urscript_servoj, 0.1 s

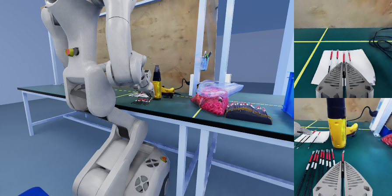R joints -108 -18 -19 -139 34 -56 -38, 457 -108 54, 76 8 -65, 10 -100 -1, 6. L joints 75 6 16 -100 -30 54 33, 664 135 41, 76 2 -65, 2 -100 0, 6. Camera -435 -601 253, 84 50 -20, 51 -86 0
servoj([-1.8871, -0.3102, -0.3235, -2.4260, 0.5906, -0.9770, -0.6657]) # right
rq_move(242) # right
servoj([1.3113, 0.1025, 0.2843, -1.7514, -0.5227, 0.9474, 0.5687]) # left
rq_move(243) # left

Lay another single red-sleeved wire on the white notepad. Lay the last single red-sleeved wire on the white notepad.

servoj([-1.8437, -0.3019, -0.3734, -2.4110, 0.5793, -0.9985, -0.6717]) # right
rq_move(255) # right
servoj([1.2787, 0.0951, 0.2920, -1.6940, -0.5124, 0.9157, 0.5628]) # left
rq_move(255) # left
